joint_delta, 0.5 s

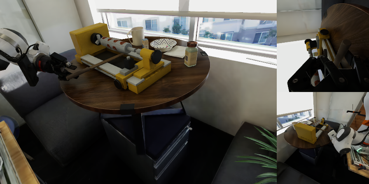R joints 11 14 28 -143 -77 91 73, 435 38 62, 42 -87 -24, -2 25 -97, 48. Camera 218 -588 370, 54 59 -60, 67 -73 -11

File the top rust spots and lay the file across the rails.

R501498500497500501505460
